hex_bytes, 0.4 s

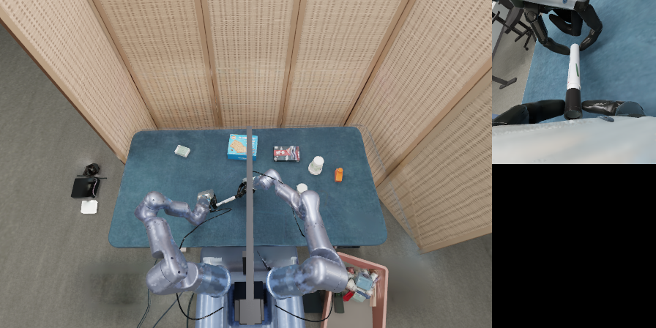R -50 1257 498, -69 52 -51, -7 65 76, 15, tips -1 99 108, -14 119 136, -23 79 97, -35 84 75, -51 82 66. L -162 1295 459, 51 83 -24, -22 39 89, 14, tips -3 95 113, 14 115 138, 21 81 92, 35 87 77, 51 83 66. Camera 1319, -1 88 48, 100 1 0

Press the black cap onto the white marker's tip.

84E80287B800800800FFF80080080080080080080080080080080080080080080076D7FF80F800800800FFF800800800800800800800800800800800800800800800
